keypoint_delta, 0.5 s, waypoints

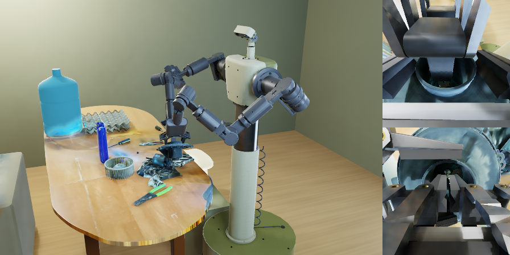R -89 682 1648, 8 87 -49, -15 50 85, 3. L -86 685 1657, -11 77 63, 99 0 17, 73. Camera 871, 0 34 94, 100 0 0

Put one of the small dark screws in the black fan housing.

R501525486501502504502497497 L500500498460501493540501507
